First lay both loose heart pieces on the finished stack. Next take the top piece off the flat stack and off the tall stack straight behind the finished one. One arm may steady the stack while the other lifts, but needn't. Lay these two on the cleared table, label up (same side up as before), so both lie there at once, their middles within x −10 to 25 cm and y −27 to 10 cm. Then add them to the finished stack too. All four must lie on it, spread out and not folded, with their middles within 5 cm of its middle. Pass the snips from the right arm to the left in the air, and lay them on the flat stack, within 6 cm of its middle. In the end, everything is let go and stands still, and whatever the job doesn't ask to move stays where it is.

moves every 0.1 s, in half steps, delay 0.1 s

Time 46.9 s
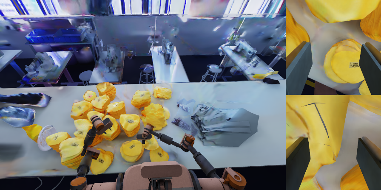C548 R501828386492596526400494492041e584757341 L426762375508598516578484561042e392758332

R498508500
hold
hold
hold
R500500500500500500460
R500500500500500500460
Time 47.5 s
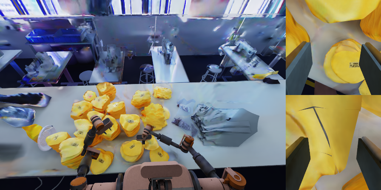C548 R501831387492596526400494492032e583758339 L426762375508598516578484561042e392758332

R500500500500500500478
R500500500500500500490
R500500500500500500490
R500500500500500500490
hold
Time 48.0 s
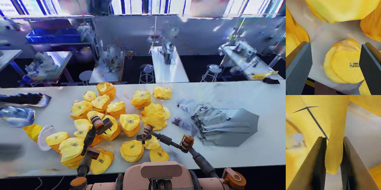C548 R500831387492596526400494492011e583758339 L426762375508598516578484561042e392758332

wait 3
R502496500498502500490e502500501
R506482499499510502490e505498505
R512464499499520502490e508496506
R518446500499528502490e509492510
R523432501499536504490e511490514
R530420503499542506490e514488515
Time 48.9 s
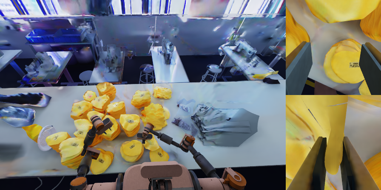C548 R503823386495597525401492510011e585757341 L426762375508598516578484561042e392758332

R538412503499546506490e516486517
R542406504502550508490e516484517
R546404503504550507490e516484517
R550406503504548507490e516484515
R548414503506546507490e513486513
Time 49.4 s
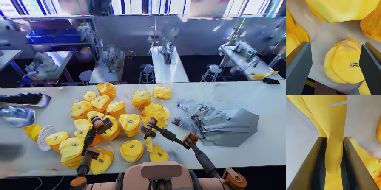C548 R514800386501596526416486552011e588753345 L426762375508598516578484561042e392758332

R546424502506542507490e513486511
R539436499506534507490e511488512
R531452501505526505490e508490508
R518472500502516501490e503494505
R508488500e500498502
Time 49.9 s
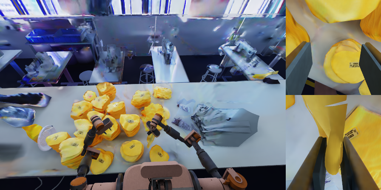C548 R524785386504595530437480575011e591751347 L426762375508598516578484561042e392758332

hold
hold
hold
hold
hold
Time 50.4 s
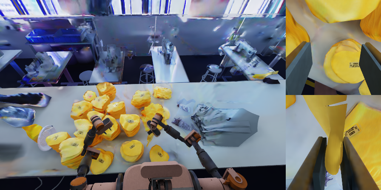C548 R525783386505595530439480577011e591750347 L426762375508598516578484561042e392758332

hold
hold
hold
hold
hold
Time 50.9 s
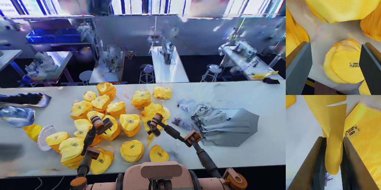C548 R525783386505595530439480577011e591750347 L426762375508598516578484561042e392758332

hold
hold
hold
hold
hold
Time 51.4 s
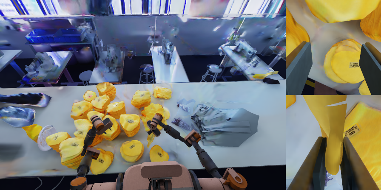C548 R525783386505595530439480577011e591750347 L426762375508598516578484561042e392758332

hold
hold
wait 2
R507500504500504500490e504502499
R528502516502518501490e512506499
R558506529504538501490e522510499
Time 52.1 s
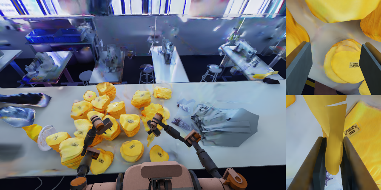C548 R526783387506595530442479578011e592751347 L426762375508598516578484561042e392758332

R588508541506554499490e531514499
R614508547510568498490e539516499
R637510548514580499490e549520497
R654512544516588496490e554522493
R664510533518592496490e554522493
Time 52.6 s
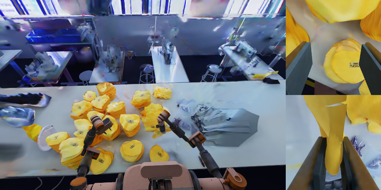C548 R554785398525592530497470595011e601754347 L426762375508598516578484561042e392758332

R673508519519596493490e557522491
R672508506520594491490e557520489
R663504494522590491490e556518487
R649502485522584489490e552516486
R629500480520572487490e544514487
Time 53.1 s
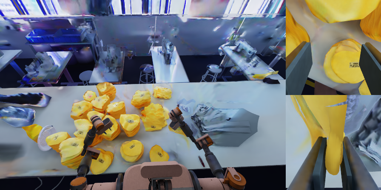C548 R596786401550585514565452558011e615759344 L426762375508598516578484561042e392758332

R606500477518558488490e538512489
R577500480514544490490e529508491
R544498487507526496490e515504494
R518500496502510500490e506502499
hold
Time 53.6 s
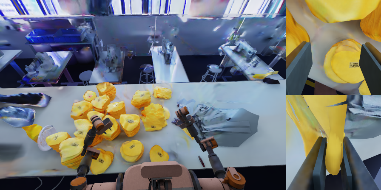C548 R617786397560580502578441522011e622762342 L426762375508598516578484561042e392758332

hold
hold
hold
hold
hold
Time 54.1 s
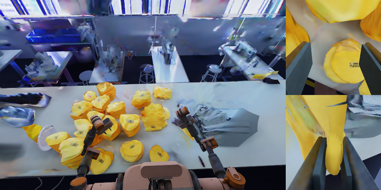C548 R617786397560580501578441521011e622762342 L426762375508598516578484561042e392758332

hold
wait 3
R485512495499500496490e489504498
R449540483500504490490e462510495
R414568467502508481490e434516489
R401578454504508474490e420518484
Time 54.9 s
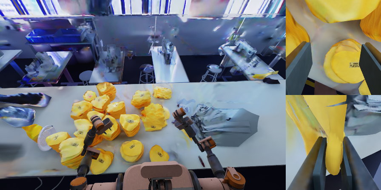C548 R611791394564577499576437516011e618763341 L426762375508598516578484561042e392758332

R411568453505504476490e424516483
R439544467504500483490e445510486
R474518486503500493490e476504493
R493504497
hold
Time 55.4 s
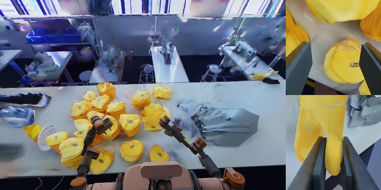C548 R595804386574567499567427512011e604766339 L426762375508598516578484561042e392758332

hold
hold
hold
hold
hold
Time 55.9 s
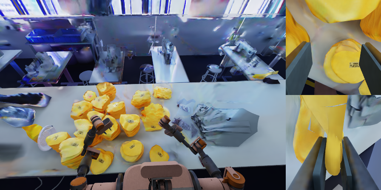C548 R595804386574567499567427512011e604766338 L426762375508598516578484561042e392758332

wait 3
R485518495500498498490e487502497
R443562487498492499490e457510483
R402606470498484499490e425514469
R384628452500482498490e408516458
R397616448500486498490e414512457
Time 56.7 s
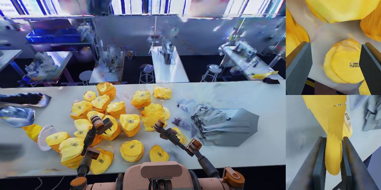C548 R582818383574567504566426515011e595767335 L426762375508598516578484561042e392758332

R431576459500492498490e437506468
R471530480e474502486
R492506494
hold
hold
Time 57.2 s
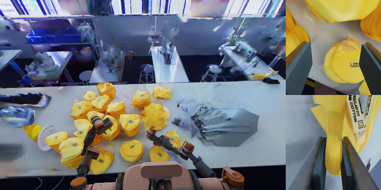C548 R570832377575566508564425517011e583769329 L426762375508598516578484561042e392758332

hold
hold
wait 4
R498500500500498500532
R498498500500498500532
R496496499500500500519
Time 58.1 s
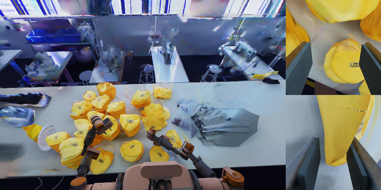C548 R569831377575566509564425518032e583769329 L426762375508598516578484561042e392758332

R493496497e489506486
R485492495e482506484
R477488491
R473486492
R478486495
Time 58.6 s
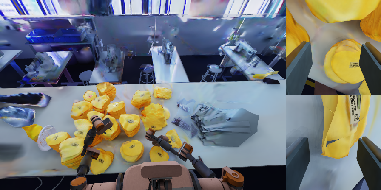C548 R566830375574566508564426518042e581768328 L426762375508598516578484561042e392758332

R479484497
R479482497
R481482498502496501500
R490488500
R498496499
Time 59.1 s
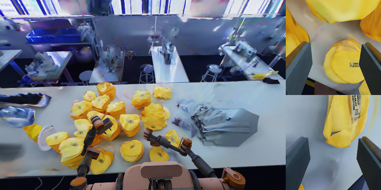C548 R561826374573568509566427518042e581762335 L426762375508598516578484561042e392758332

hold
hold
hold
hold
hold
hold
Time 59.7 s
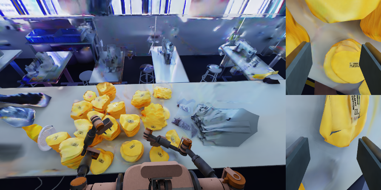C548 R561826374573568510565427519042e581762335 L426762375508598516578484561042e392758332

hold
hold
hold
hold
hold
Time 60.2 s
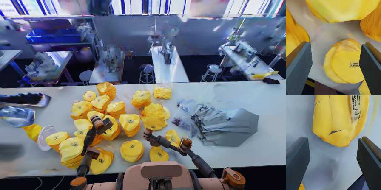C548 R561826374573568510565427519042e581762335 L426762375508598516578484561042e392758332

hold
hold
hold
hold
hold
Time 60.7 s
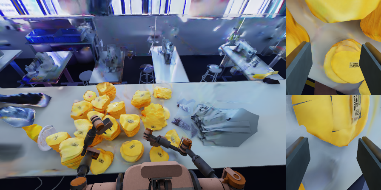C548 R561826374573568510565427519042e581762335 L426762375508598516578484561042e392758332

hold
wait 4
R487498497499504506500e500498502
R456486486501512522500e502494508
R418466474503520540500e507490513
R389438467505526554500e508484517
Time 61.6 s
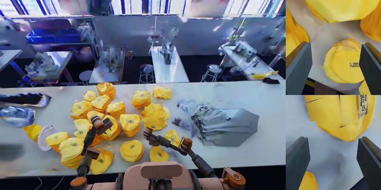C548 R555824371566575506574434513042e581761336 L426762375508598516578484561042e392758332

R381412465504530559500e511482520
R387392467502530559500e509480520
R405384473501528555500e510480518
R432396481500522543500e510484516
R463432490498512527500e504490509
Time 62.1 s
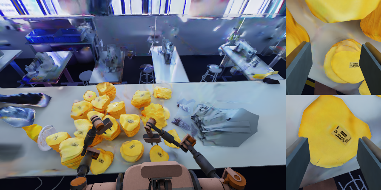C548 R529802363526597497596474489042e583757340 L426762375508598516578484561042e392758332

R487472497499504513500e503496503
R498494499
hold
hold
hold
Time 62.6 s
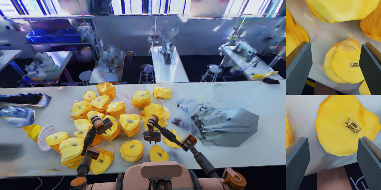C548 R524793362513599496598486484042e584755341 L426762375508598516578484561042e392758332

R499512502e501504498
R493546504503508503500e510518491
R487588505504516507500e524536482
R484622502504518509500e532550472
R488642495505520511500e539556464
R493644487505520511500e540556462
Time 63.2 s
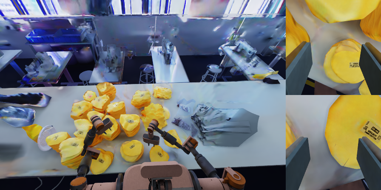C548 R521813363507600498596493472042e589763337 L426762375508598516578484561042e392758332

R497634480502518510500e538550460
R499606478502512508500e529538466
R503566485501508504500e518524479
R503526493e506510492
R501506498
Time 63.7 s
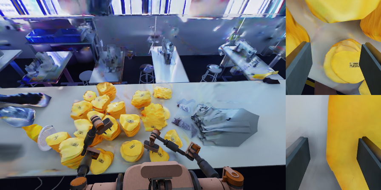C548 R520838359500600499592500461042e596773329 L426762375508598516578484561042e392758332

hold
hold
hold
R500500500500500500460
R500500500500500500460
R498500500500500500477
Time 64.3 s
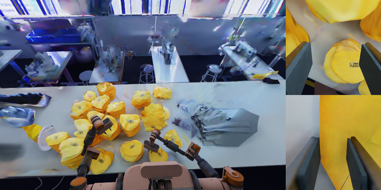C548 R519838359499600499592501461016e596773329 L426762375508598516578484561042e392758332

R502502500500500500492
R502500500500500500492
R500500500500500500492
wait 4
R487478505501494506492e500492510
R452420515505482519492e508472533
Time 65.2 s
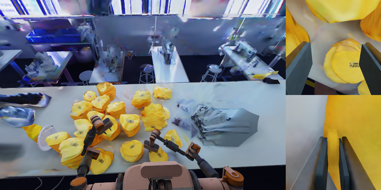C548 R519838359498600499592501461008e597772331 L426762375508598516578484561042e392758332

R422354516508466533492e512448559
R415320506511458538492e516432568
R432330491513458536492e519434563
R462386486509470522492e514454540
R486450495504488509492e504478518
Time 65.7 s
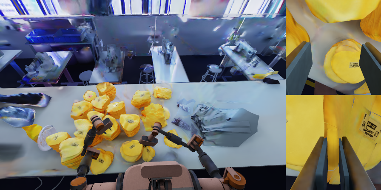C548 R503803359472596502595529491008e600761342 L426762375508598516578484561042e392758332

R496488499
hold
hold
hold
hold
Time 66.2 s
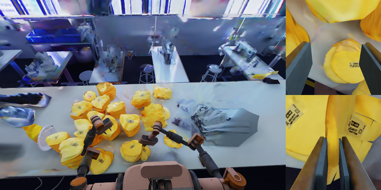C548 R502799359469595502595531494008e600758344 L426762375508598516578484561042e392758332

hold
hold
hold
hold
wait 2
R492502502e496500499
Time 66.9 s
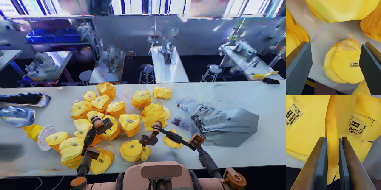C548 R502799359469595502595531494008e600759344 L426762375508598516578484561042e392758332

R467510502499502506492e489502496
R439522504499502515492e483508490
R415532506501502520492e476512485
R399536507500506525492e467514481
R391536509500506527492e462514478
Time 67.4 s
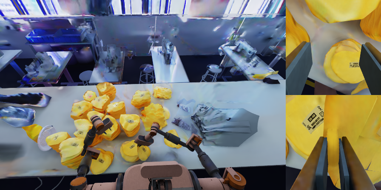C548 R488804360458591503590542493008e596760342 L426762375508598516578484561042e392758332

R392538511502506526492e460514477
R400536513504508526492e461512476
R413532513505508521492e466512477
R429526513506508517492e469508481
R445518511506506515492e475506483
